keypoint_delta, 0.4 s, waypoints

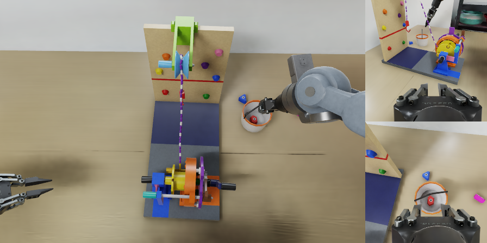R 239 767 421, -10 92 37, 99 5 14, 38. L -330 735 192, 84 46 30, 34 -3 -94, 21. Camera 913, 0 90 45, 100 0 0

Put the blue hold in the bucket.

R478507563505508488514505485 L500500500498501504501500495
